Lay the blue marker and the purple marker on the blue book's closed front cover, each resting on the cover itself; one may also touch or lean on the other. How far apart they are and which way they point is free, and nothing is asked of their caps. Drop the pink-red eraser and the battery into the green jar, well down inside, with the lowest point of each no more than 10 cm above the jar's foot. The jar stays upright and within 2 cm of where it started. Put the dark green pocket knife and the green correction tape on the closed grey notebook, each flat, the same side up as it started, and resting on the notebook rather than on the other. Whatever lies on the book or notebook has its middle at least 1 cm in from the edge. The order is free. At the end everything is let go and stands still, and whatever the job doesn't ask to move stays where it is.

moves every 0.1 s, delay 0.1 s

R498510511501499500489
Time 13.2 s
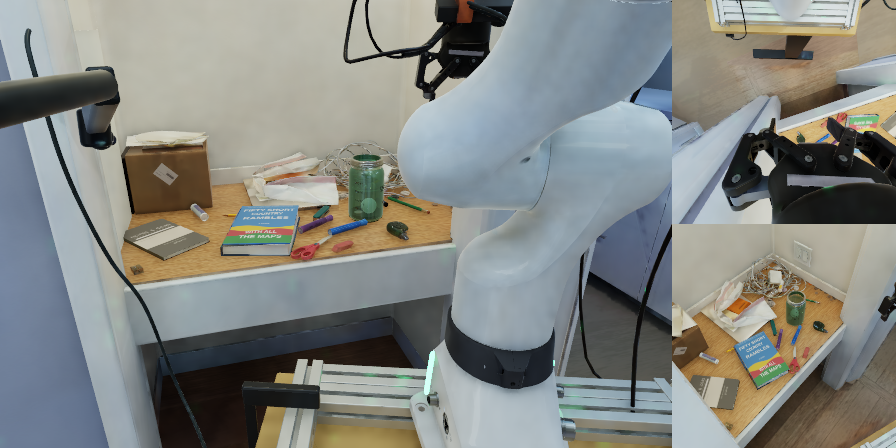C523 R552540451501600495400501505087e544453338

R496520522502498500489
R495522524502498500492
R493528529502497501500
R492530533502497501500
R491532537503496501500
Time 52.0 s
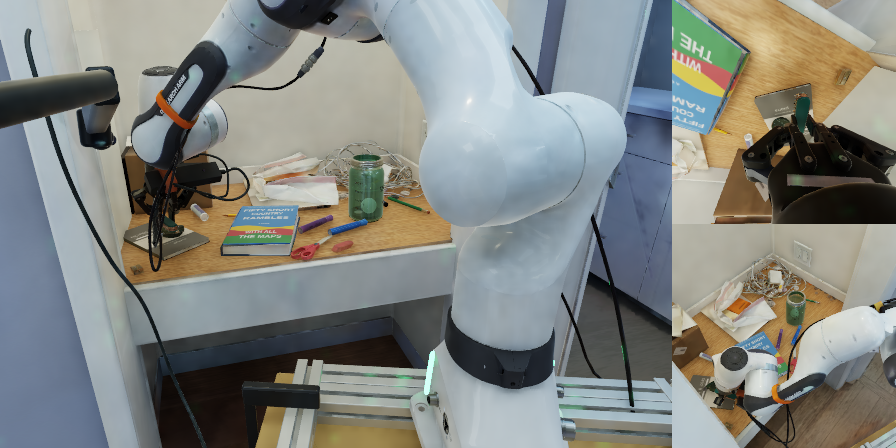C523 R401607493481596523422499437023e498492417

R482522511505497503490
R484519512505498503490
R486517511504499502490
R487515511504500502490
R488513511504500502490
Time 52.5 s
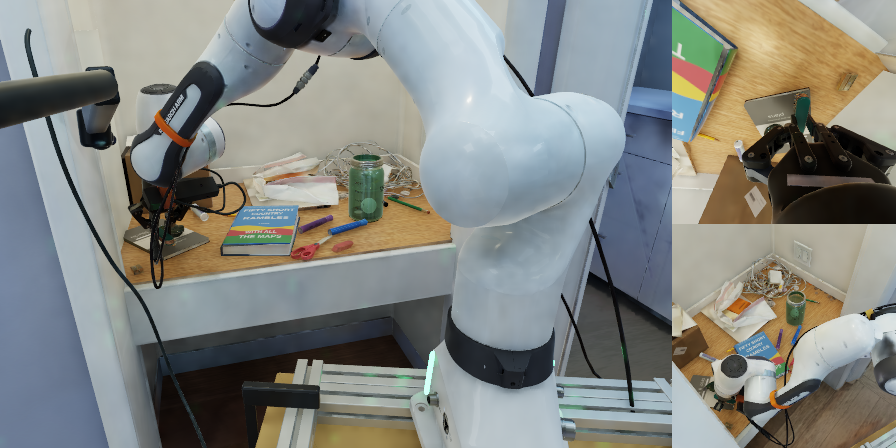C523 R399613493480595522424499436023e496497419

R488512511504500502490
R489512511504500502490
R490511511504500501490
R490510511505500501490
R490508511505500501490
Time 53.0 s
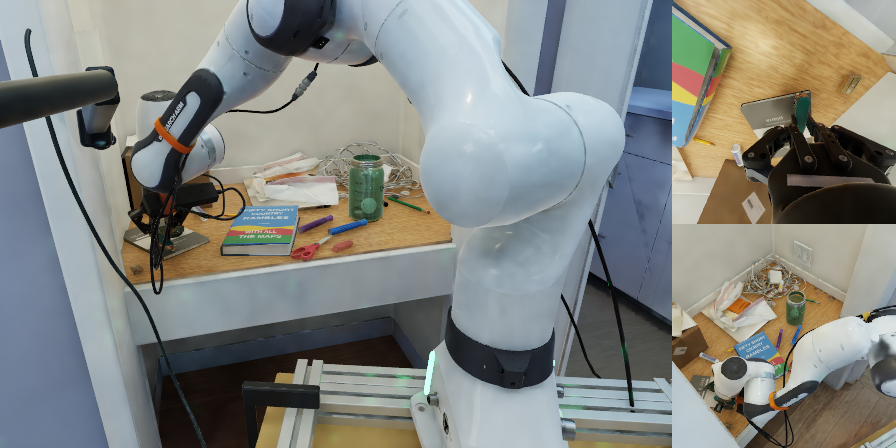C523 R399616493480595522424499435023e496499419

R490506511505500502490
R491505511504500502490
R491504512504500502490
R492504511504500502490
R493505510504501501490
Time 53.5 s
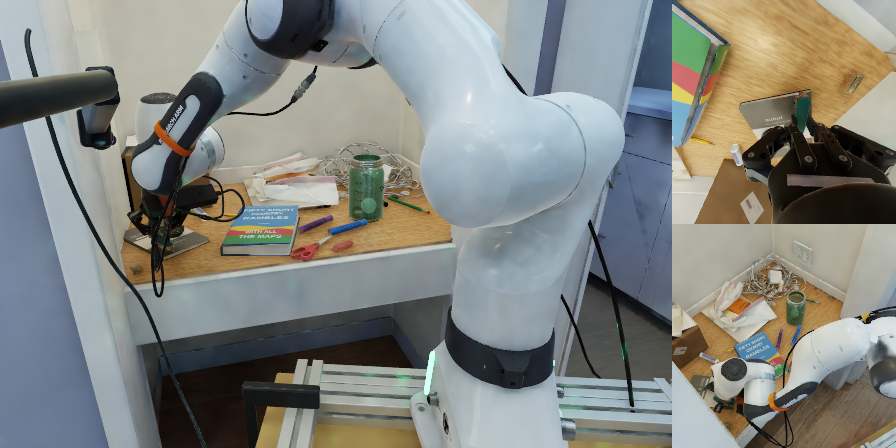C523 R398616494479595524424499435023e495500419

R494504506
R496502503
R497500501
hold
R502498500
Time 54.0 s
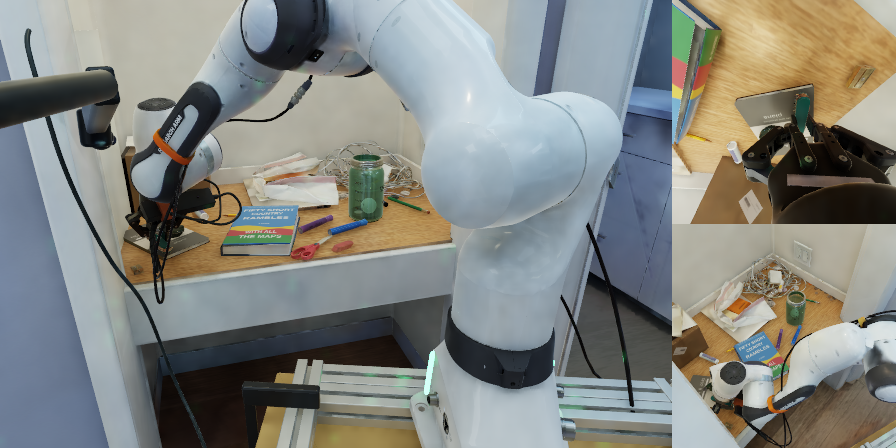C523 R396618496478594526424501435023e493503419

R503499500
R503499499
R502499498
R502499498
R502499498
R502499498
R502499498
R502499498
R502499498
R502499498
R502499498
R502499498
R502499498
R501499499
hold
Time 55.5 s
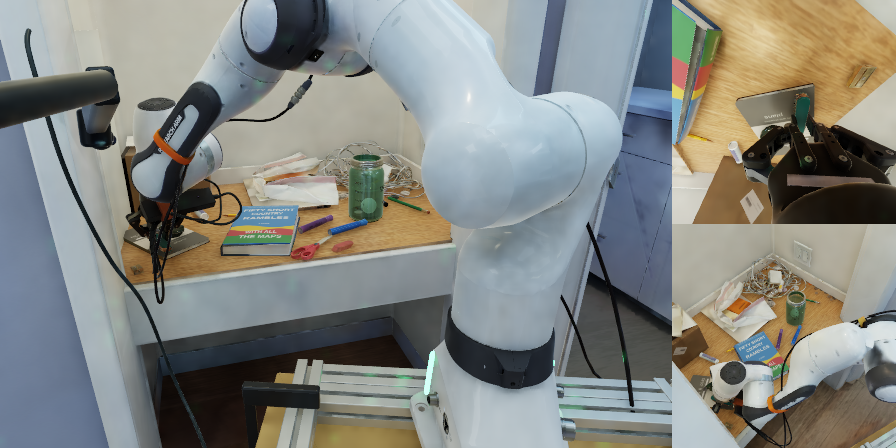C523 R396618496478594526424501436023e493503419

hold
hold
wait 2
R500500500499500500520
R500500500499500500520
R500500500499500500520
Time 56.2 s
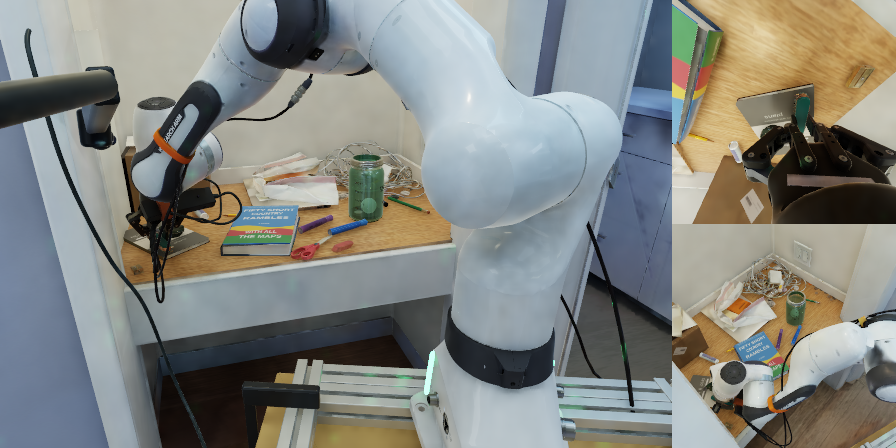C523 R396617496479594526424501436030e494502419

R500500500499500500512
hold
hold
hold
hold
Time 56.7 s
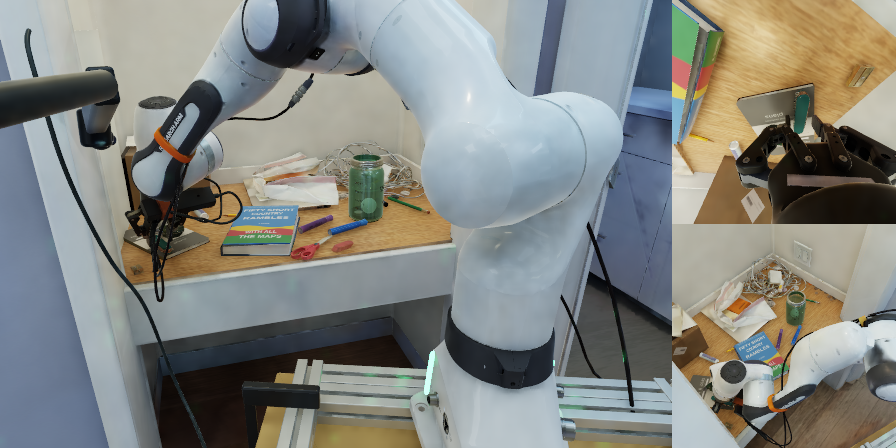C523 R397617496478594526423500436042e494502419

hold
hold
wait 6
R505485503499502501500
R512470505498505501500
R525465509496510501500
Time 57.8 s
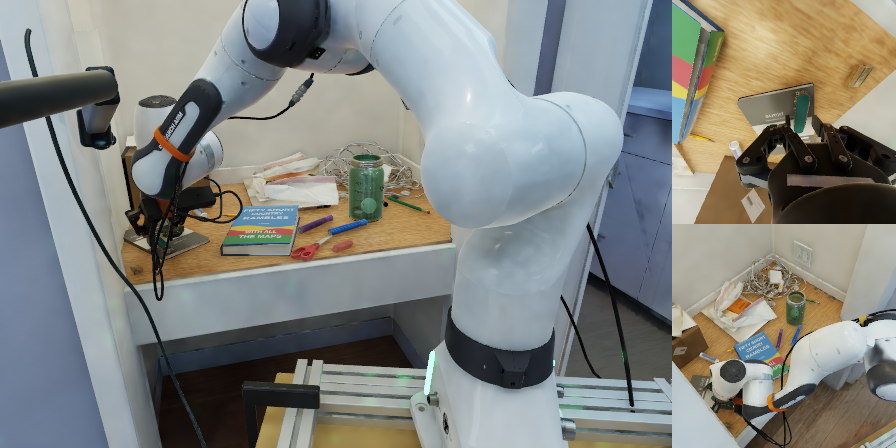C523 R397615497478594526422499437042e495500420

R536465510494514501500
R541473507493516501500
R546482506492518501500
R548489506492520501500
R542493503493518501500
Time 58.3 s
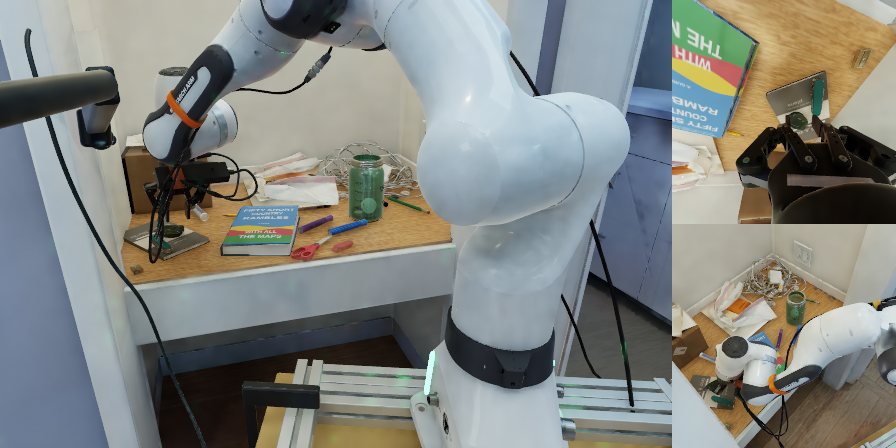C523 R410605504481596522413494452042e501493420

R543495504493519501500
R544496505493521501500
R540497505493519501500
R543496507494520500500
R545496509494521500500
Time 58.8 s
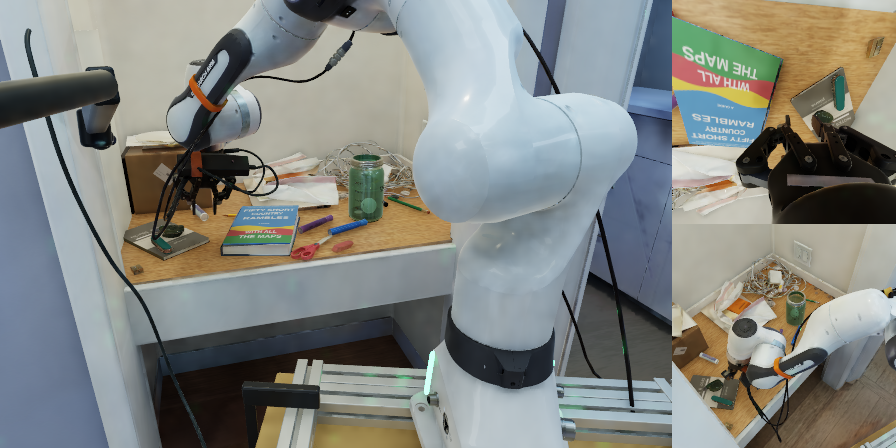C523 R424603508484597517405489472042e507488421

R541496508495520499500
R543496509495520499500
R545496510494522499500
R541496509495520499500
R543496510495521499500
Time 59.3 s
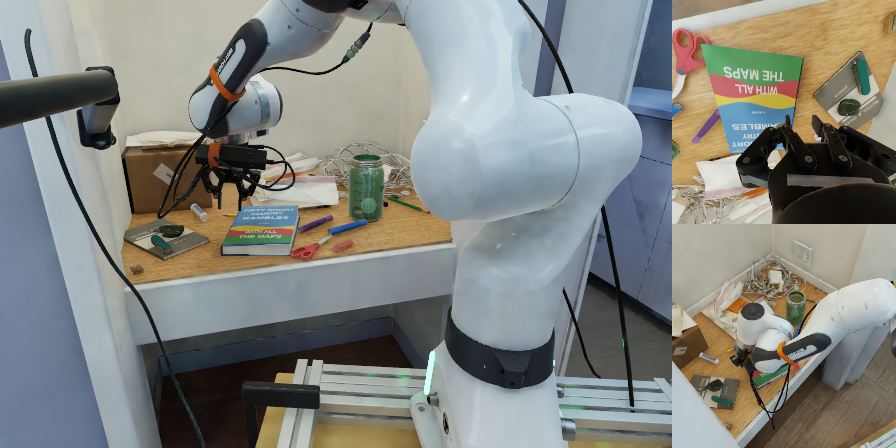C523 R438602513488598512401488495042e512485422

R545496511495522499500
R540496509496520499500
R542496511496520498500
R544496511496522498500
R540496510496520498500
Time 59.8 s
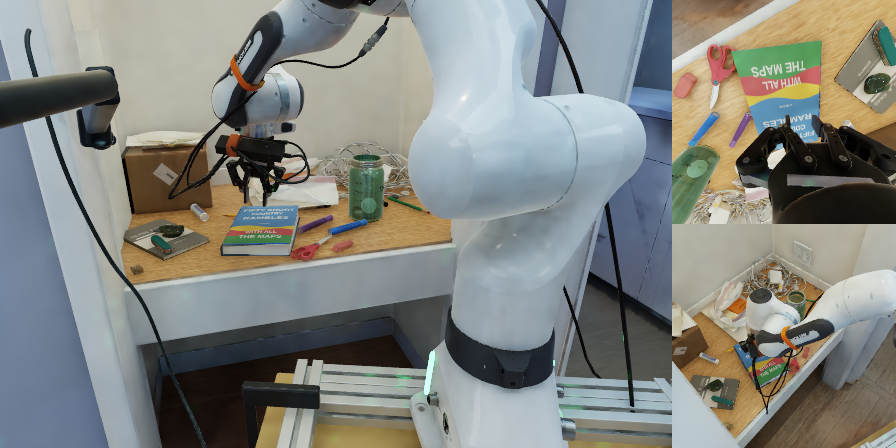C523 R453601518491599508402490518042e516484423

R542496511496521498500
R543496513496522498500
R538496513497520498500
R540496515497521498500
R540497515497522497500
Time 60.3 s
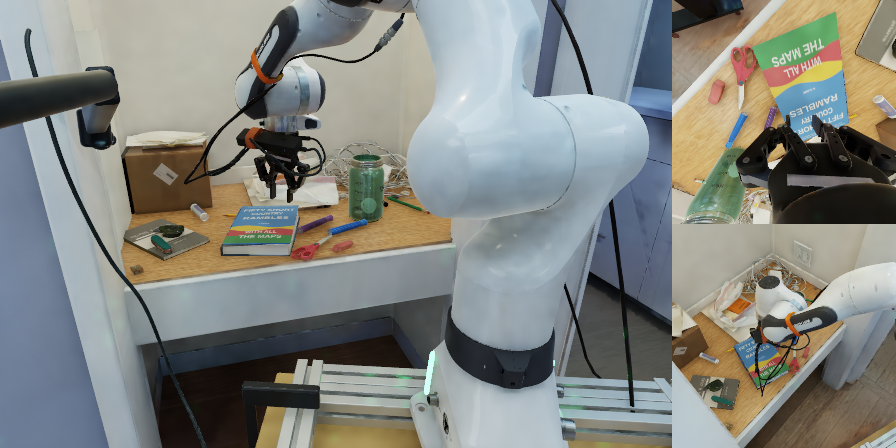C523 R466601522495600504407493537042e519483424

R537498515497521497500
R533500514498519497500
R527502513498517498500
R522504512499515498500
R519505512499513498500
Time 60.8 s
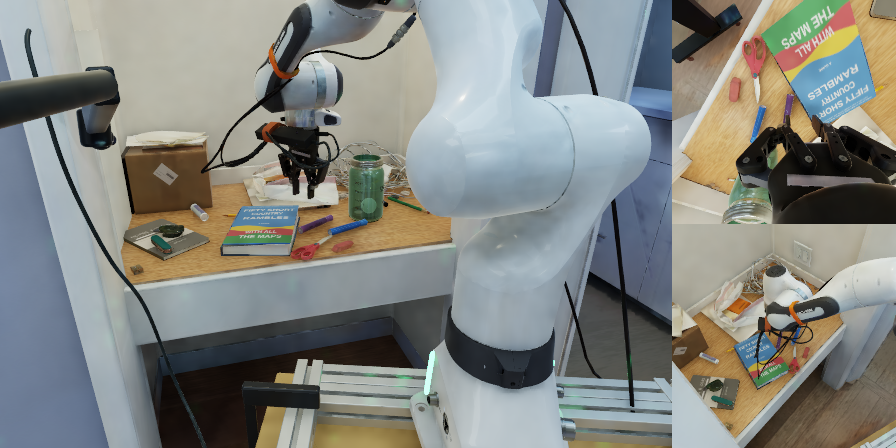C523 R479600525498600501417498555042e522483425

R515506512500511498500
R511508511500509498500
R509510511500508499500
R508511510500508499500
R508512510500508499500
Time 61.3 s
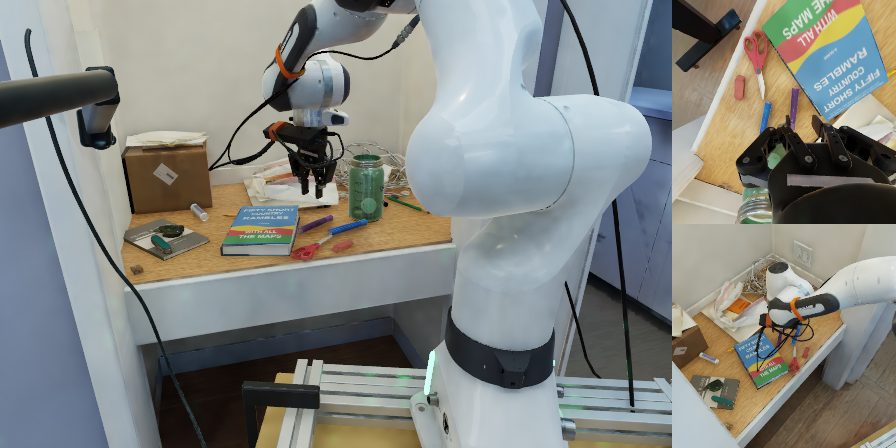C523 R484600527499600499422500562042e523484426

R509512510500507498500
R507510510501506498500
R505508509501505499500
R503506509501505499500
R502505508501505499500
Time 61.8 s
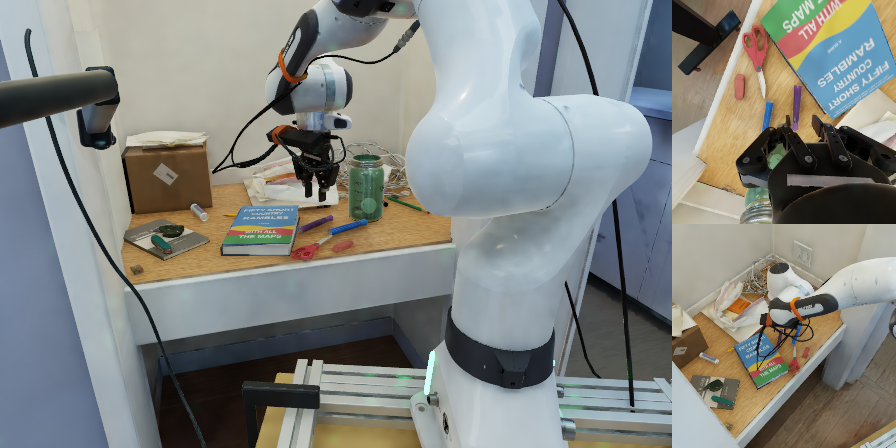C523 R485602527499600498423501564042e523485427

R502505508501504499500
R502505508501504499500
R502505507501503499500
R501504505
R500502503
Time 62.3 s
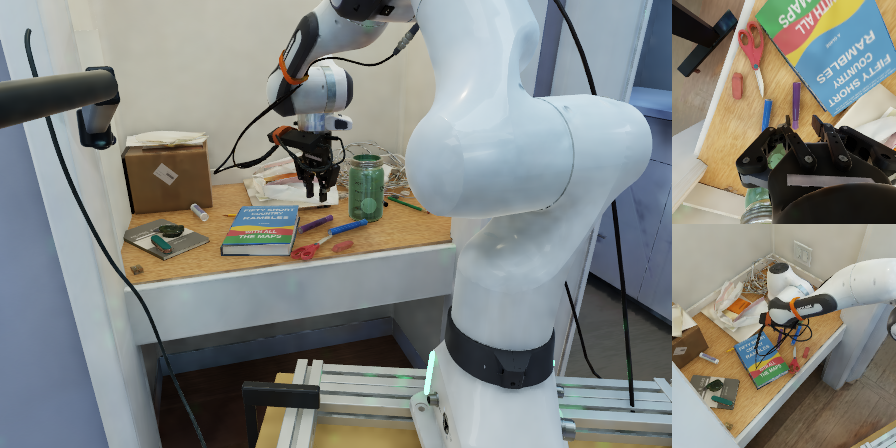C523 R486604529500600499426501567042e522486428

hold
hold
R499498499
hold
hold
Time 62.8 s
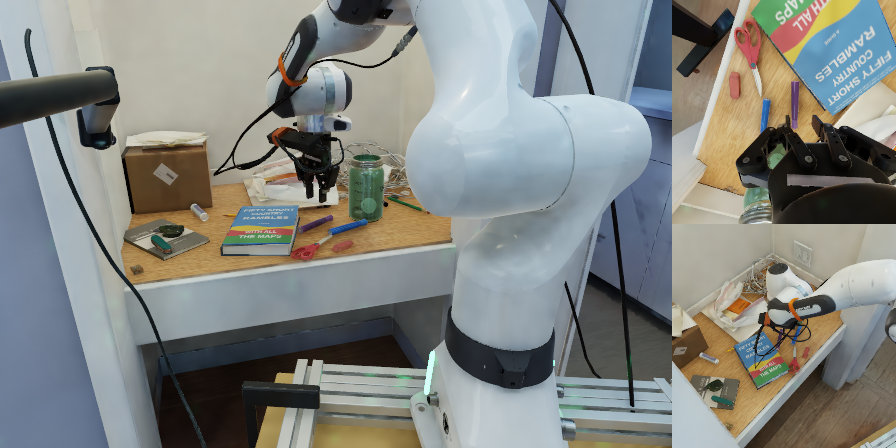C523 R485604530500600499426501567042e522487428

hold
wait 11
R500511498
R500523498
R500523499
R498527503501499501500
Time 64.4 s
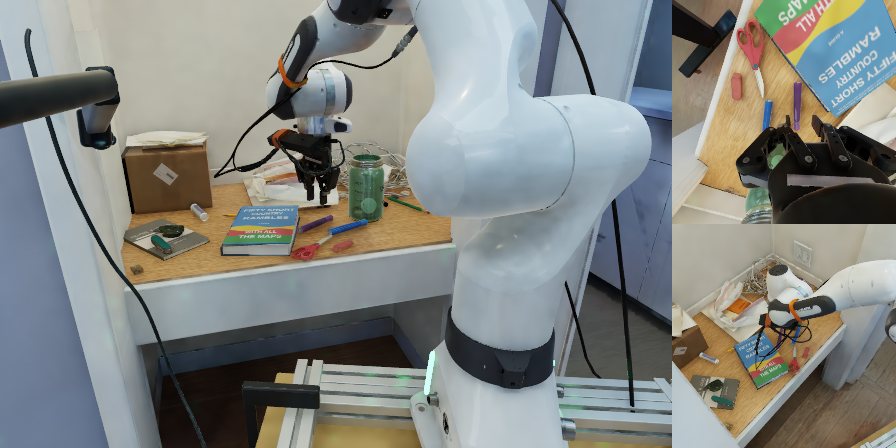C523 R486606528501600498426502567042e522487429

R497529506
R497524507
R496523507
R496522508
R496517508
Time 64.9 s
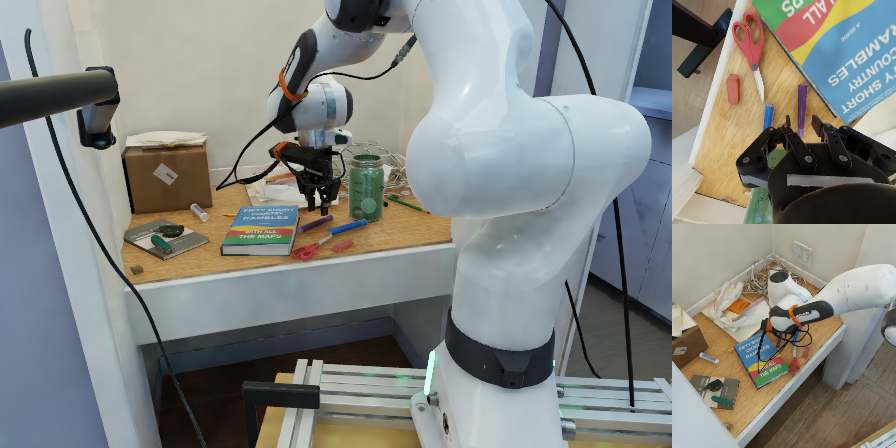C523 R487612527501600498426502567042e521490430

R496517508
R496517508
R496515509
R496515509
R495515509
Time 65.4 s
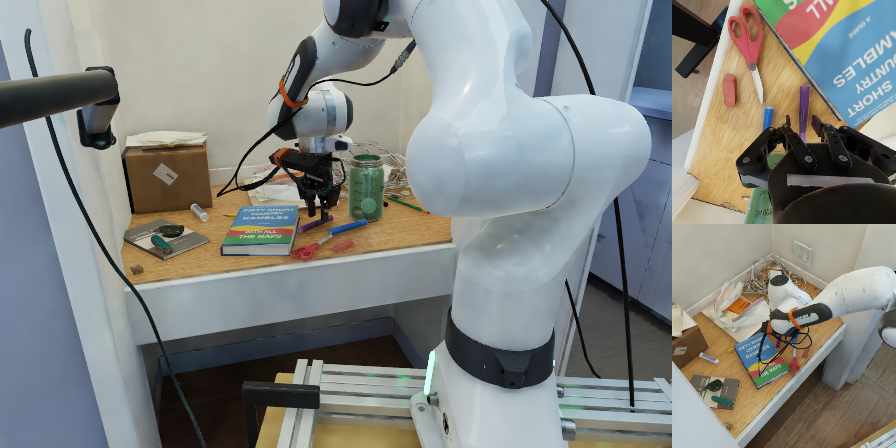C523 R487616527501600498426502567042e521491431

R495514509
R495514509
R495513510
R495513510
R495512510
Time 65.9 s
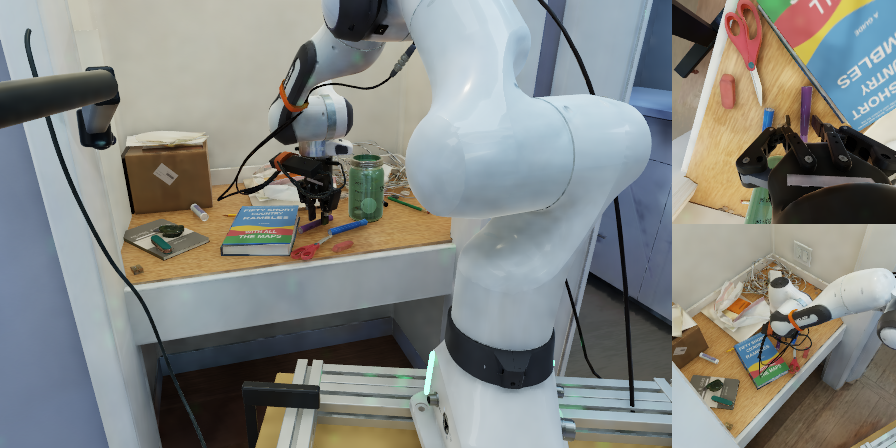C523 R487618527501600498426502567042e521493431

R495511510
R495510510
R495509510
R495508509
R496506507
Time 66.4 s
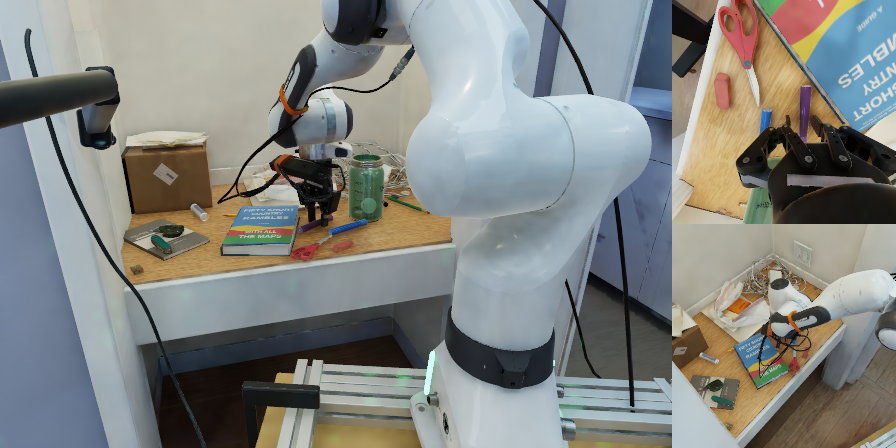C523 R486620528501600499426501567042e520494432

R497503504
R498501502
hold
R501498499
R501498499
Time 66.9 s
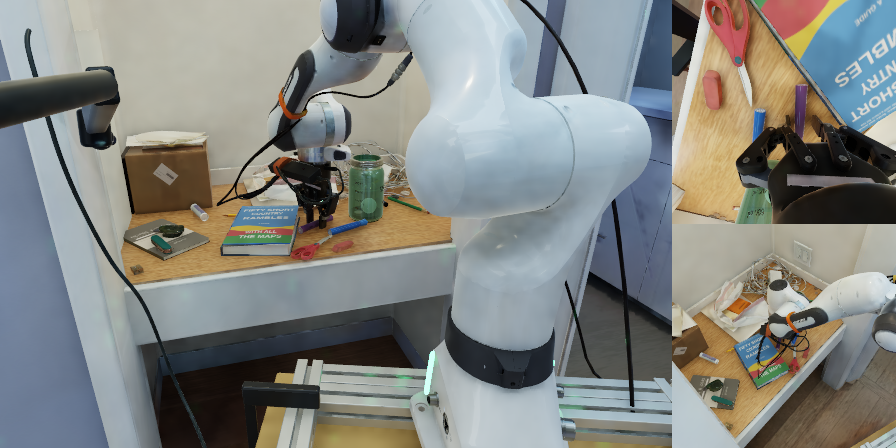C523 R485621530500600500425500566042e520496433

R502499498
R501499498
R501499498
R500499498
R500499498
R501499498
R501499498
R501499498
R501499498
R501499498
R501499498
R501499498
R501499498
R501499498
R501499498
R501498498
R501498499
R501498499
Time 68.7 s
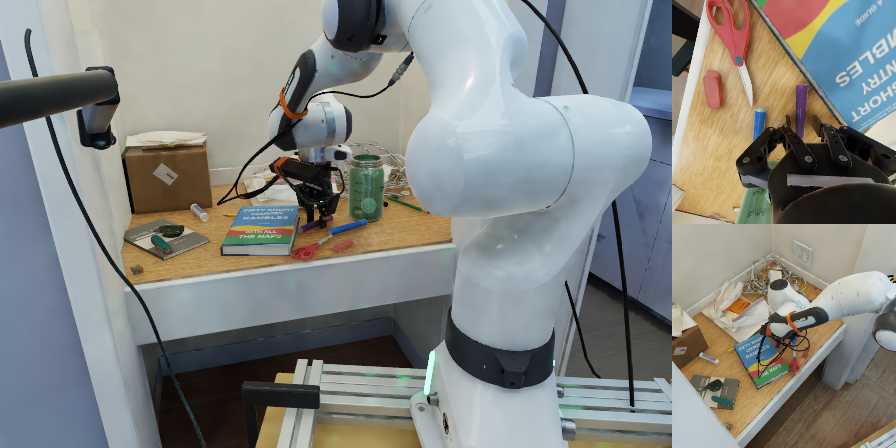C523 R486621529500600499425500566042e520496433

hold
hold
hold
hold
hold
R500501500500499499460
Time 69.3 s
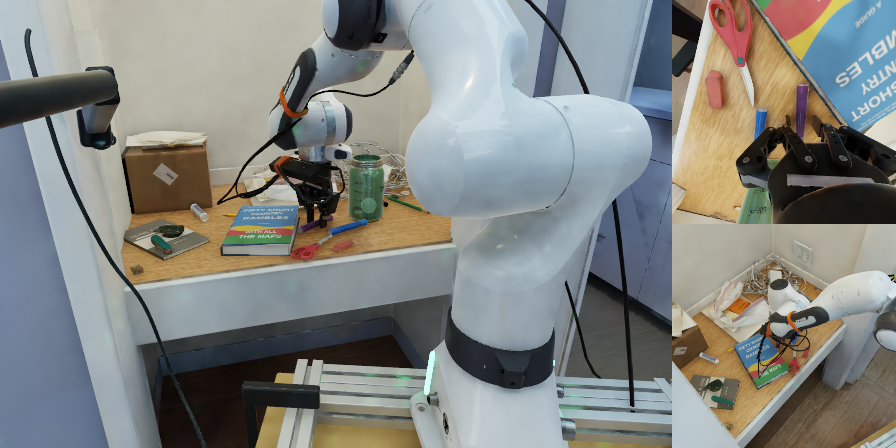C523 R486621529500600499425500566042e521495433

R500501500500499499460
R500501500500499499461
R500501500500499499470
R500500500500500499480
R500500500500500499483
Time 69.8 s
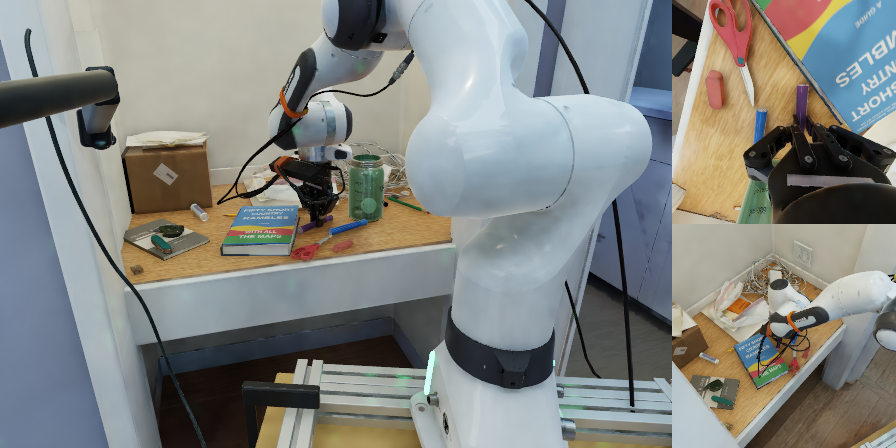C523 R486621529500600499425500566017e521495433

R500500500500500499483
R500500500500500499483
hold
hold
hold
hold
R501501502
R501501502
R501501502
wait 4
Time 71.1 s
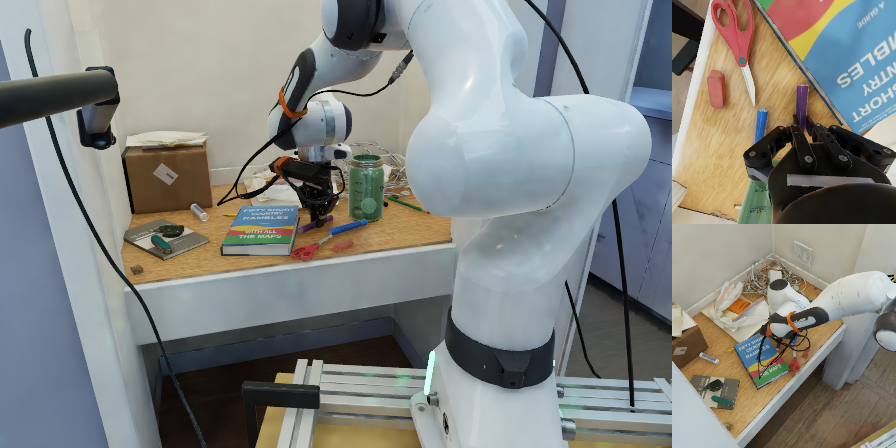C523 R486621529501600499425501566017e520495433

hold
hold
hold
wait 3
R501487500
R502473499
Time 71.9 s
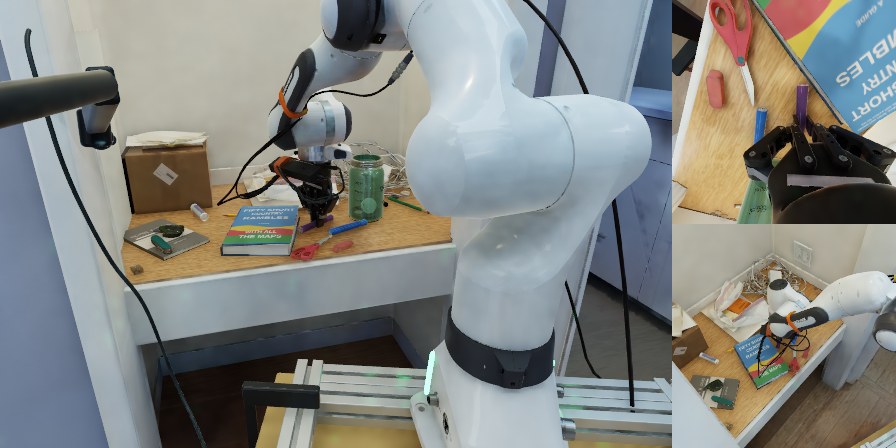C523 R486621529501600499425501566017e520495432

R492455496
R483440492
R470447489
R460460486
R456476485
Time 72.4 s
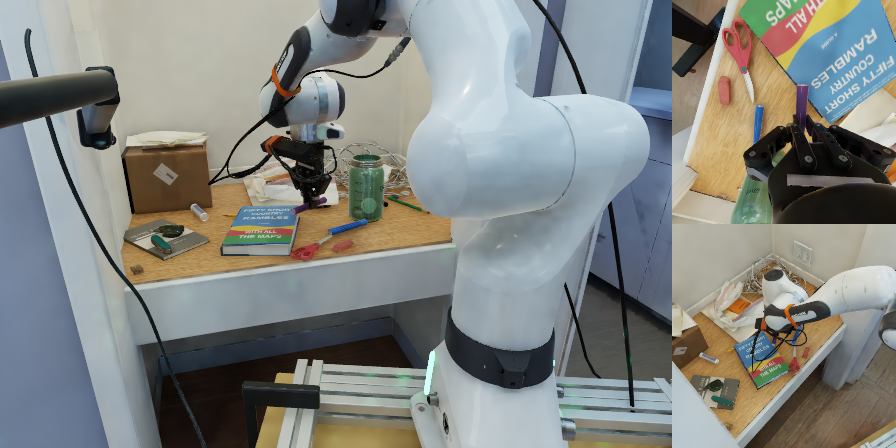C523 R478605529500600500425500566017e519491429

R467489488
R468493491
R466494493
R462493495
R462502496
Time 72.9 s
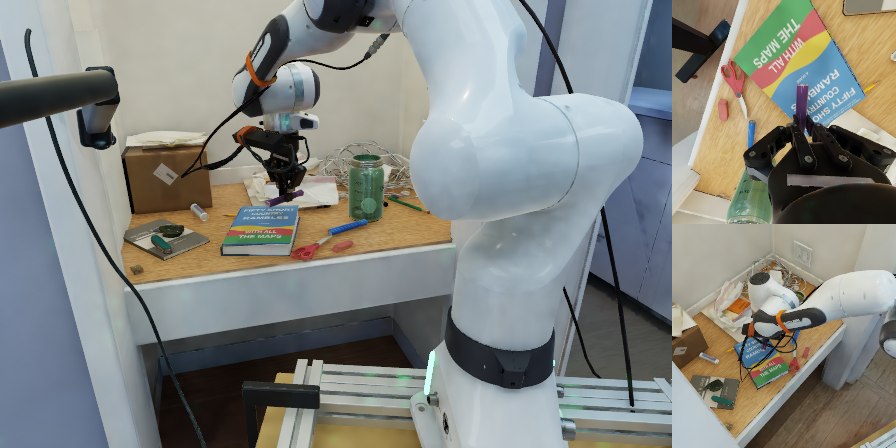C523 R464601525501600500425501566017e513491427

R466510497
R475515499
R484518500
R490518502
R493515502
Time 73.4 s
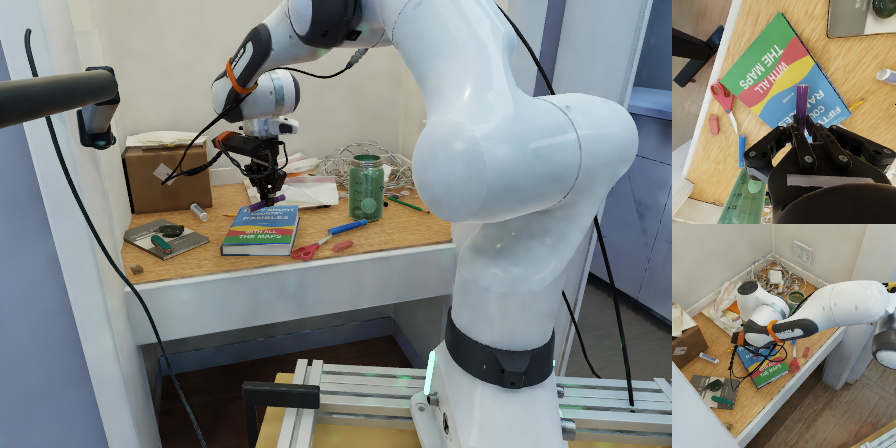C523 R455606523502600499425502566017e509495427

R494512503
R494510503
R494508502
R495508502
R495508502
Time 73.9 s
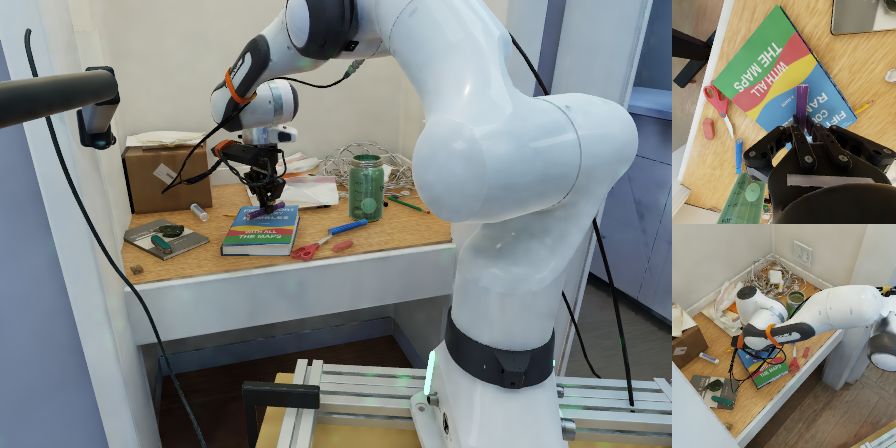C523 R454610523502600498425503566017e508498428

R495507503
R495506503
R495504503502499503490
R495502503502499503490
R494501503502499503490
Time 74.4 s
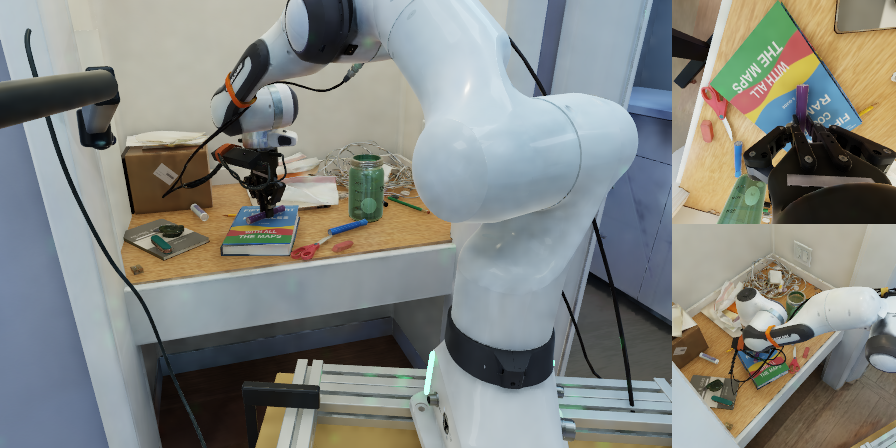C523 R455612523503600498425503566017e508499429

R495501503502499503490
R495501503502499503490
R497501502
hold
hold
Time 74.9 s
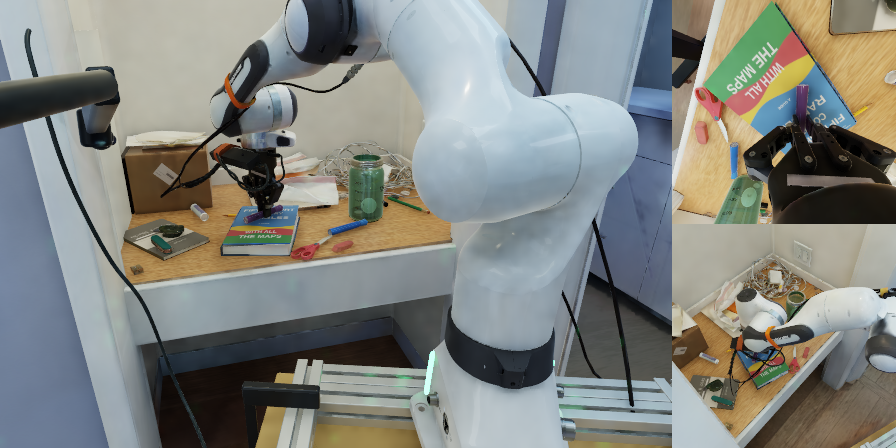C523 R453612524501600500425500566017e508500429

R502500499
R502499499
R501499498
R500498498
R500498498
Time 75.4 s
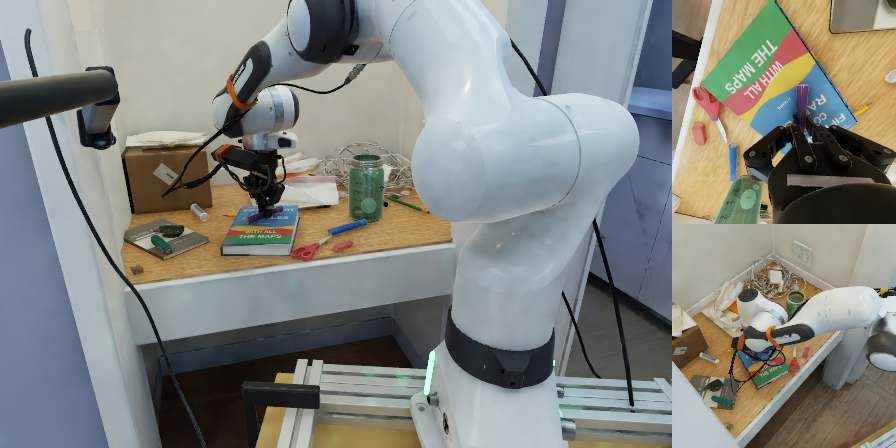C523 R453613524500600500425500566017e509500429

R500498499
R501498499
R501498499
R501498499
R501498499
R501498499
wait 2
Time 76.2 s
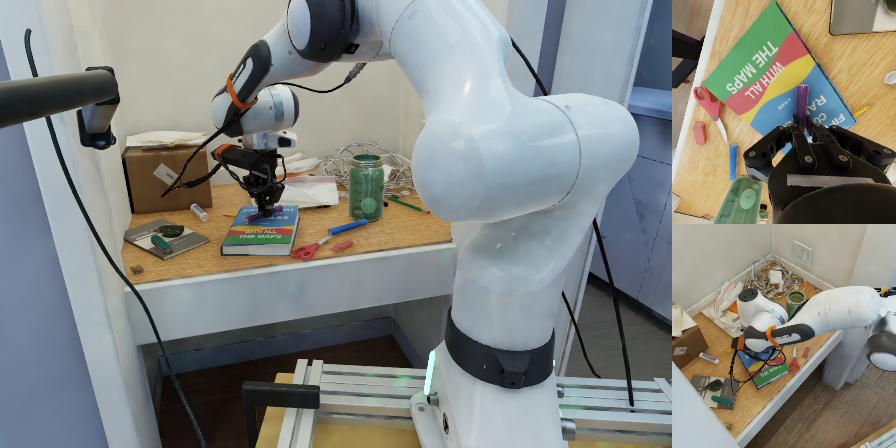C523 R453612524500600500425500566017e509499429

hold
hold
hold
R500500500500501499525
R500500500500501499525
R500500500500501499525
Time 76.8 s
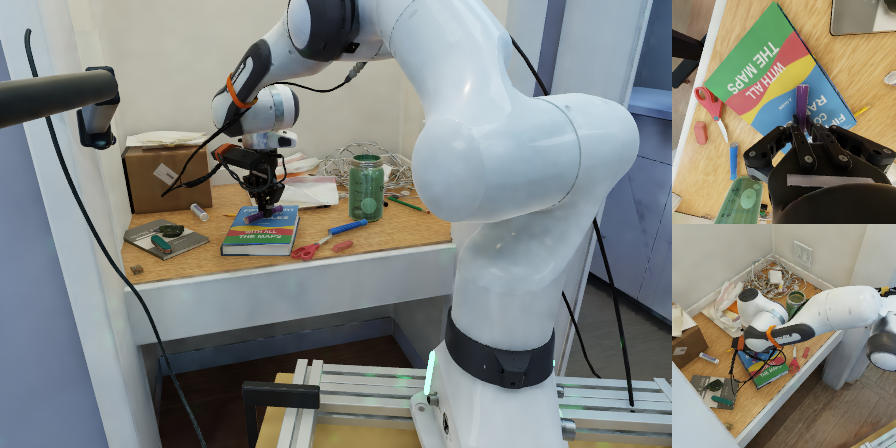C523 R453612524500600500425500566026e509499429

R500500500500501499516
R500500500500501499508
hold
hold
hold
hold
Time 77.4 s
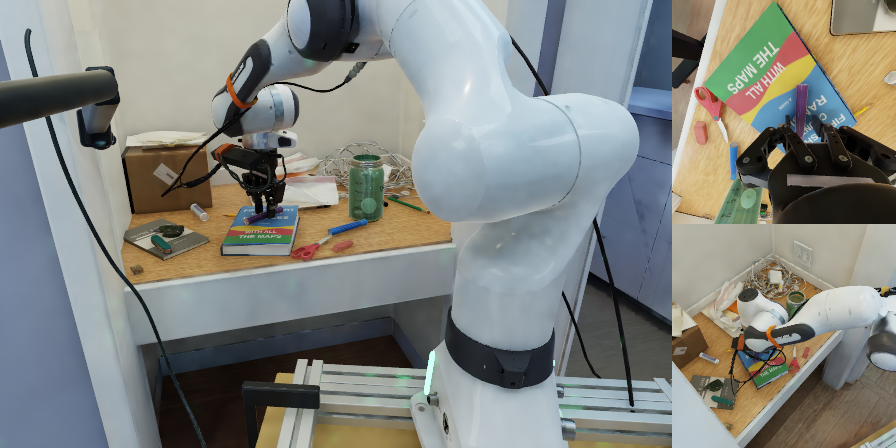C523 R453612524500600500425500566042e509499429

hold
hold
hold
hold
hold
hold
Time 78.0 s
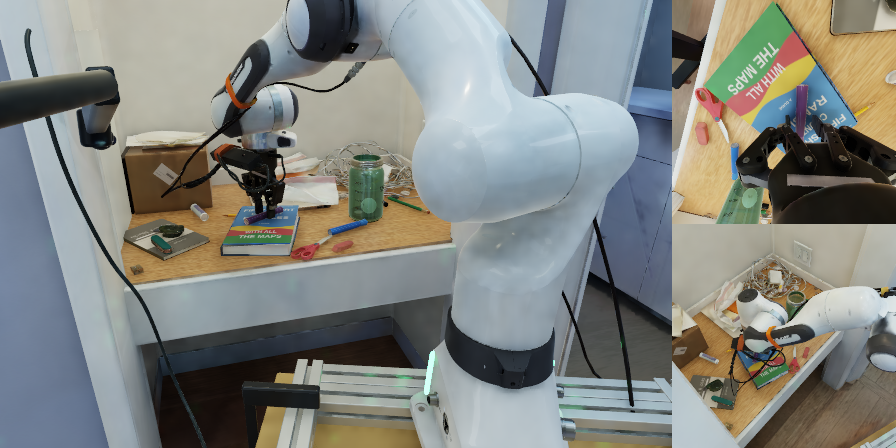C523 R453612524501600500425501566042e508499429

hold
R503486501
R506472501
R523463500500502500500
R540458498500504500500
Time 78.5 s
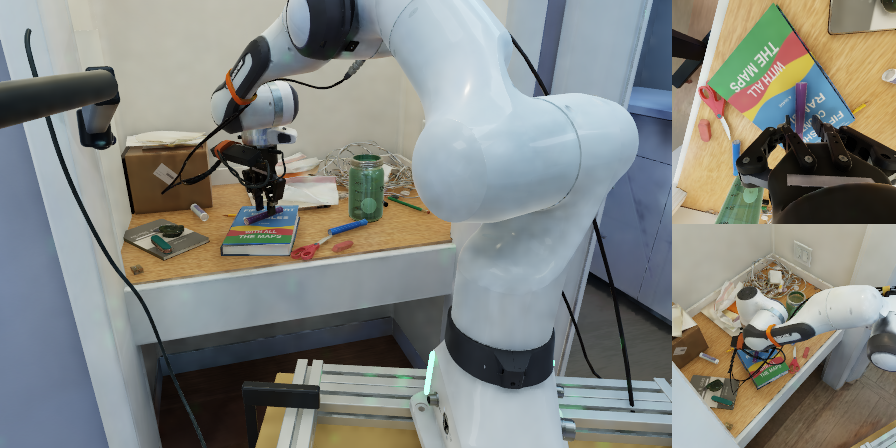C523 R454607525501600500426501567042e510496428

R551470495500505500500
R557483490499506500500
R554493487499505500500
R550499487500505501500
R547500489502504501500
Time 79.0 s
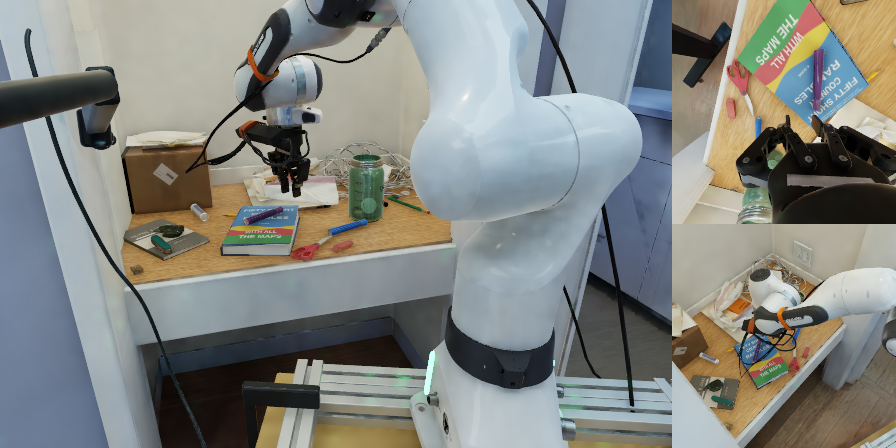C523 R472599526504600499431503573042e515487425

R545500491502504502500
R545499491503503502500
R546499492503503502500
R543499492503503502500
R531499493502501502500
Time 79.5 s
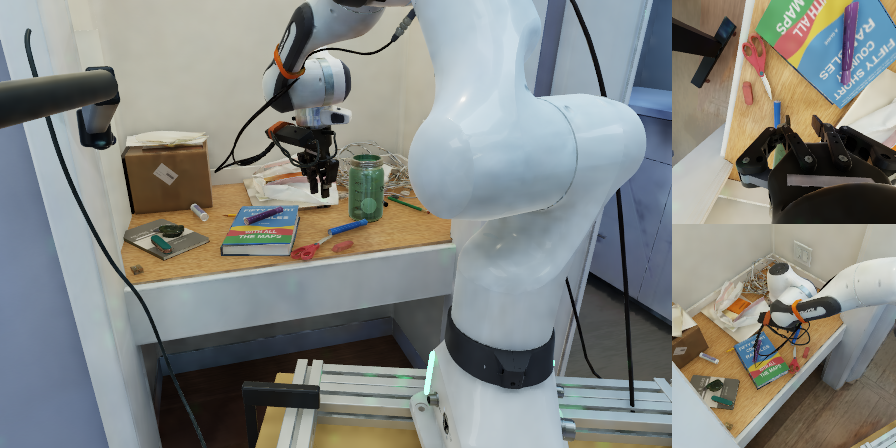C523 R492599525506600500438504578042e521480423

R525501494502500502500
R520502495503499503500
R519504496503499503500
R518504496503499503500
R515503497503499502500
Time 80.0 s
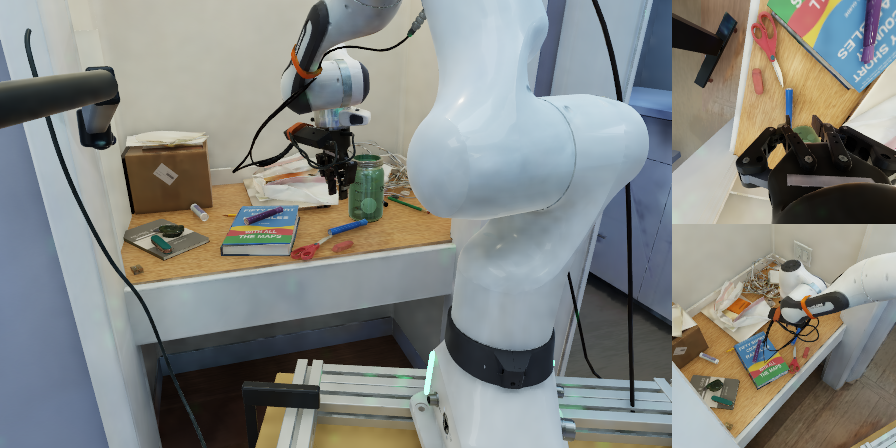C523 R500600524506600500441504580042e524478422

R509502497503499503500
R505503498502498503500
R504505498502498503500
R504506499502498503500
R504508500503498503500
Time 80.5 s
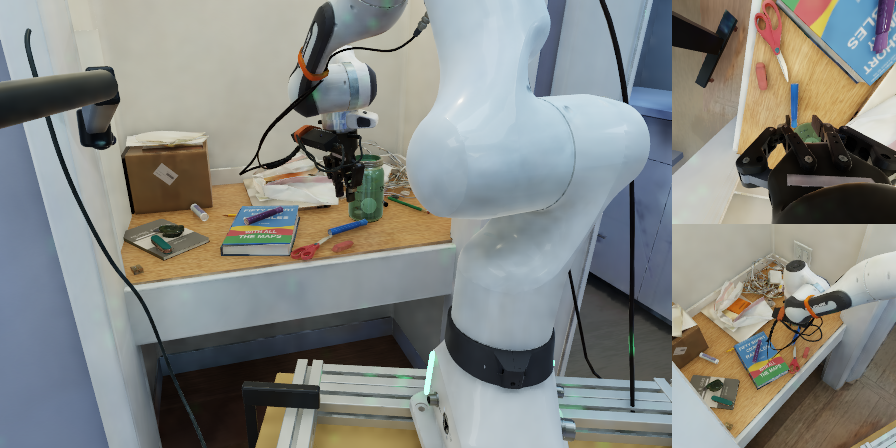C523 R504601523507600500442504581042e525477422

R504509500503498503500
R503507501503497503500
R501505501502497503500
R500504502502497503500
R499503502502497503500
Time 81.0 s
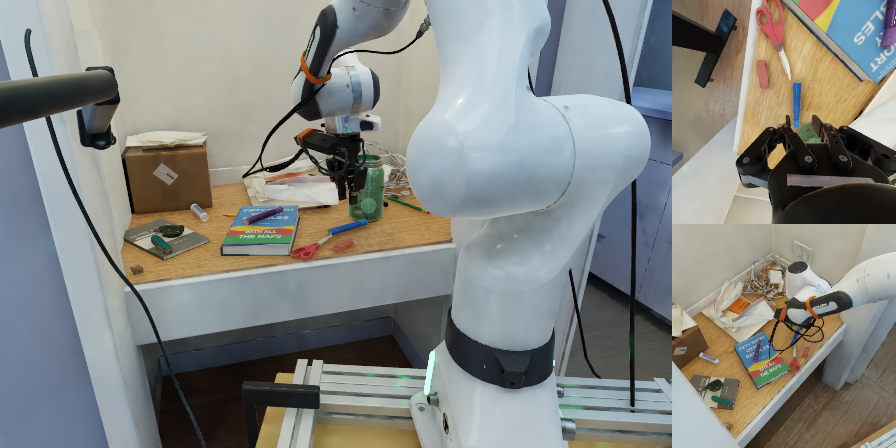C523 R506603522507600500442504582042e526477422

R499503502502498503500
R499503502502498503500
R498503501502498502500
R497502499
R496501499
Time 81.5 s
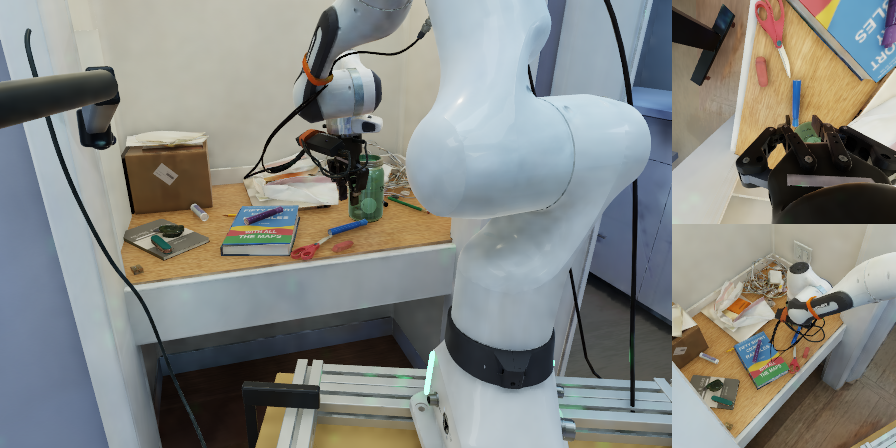C523 R506603523506600502441502580042e526477422

R496500498
R498499499
R499498499
R500498499
R501498499
hold
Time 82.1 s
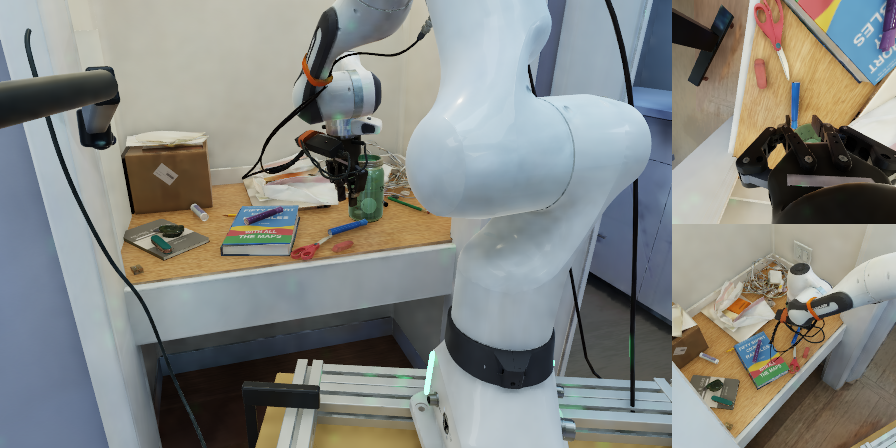C523 R505604523505600503440501580042e526477422

hold
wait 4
R501512501
R502524502
R501523503
R501527505
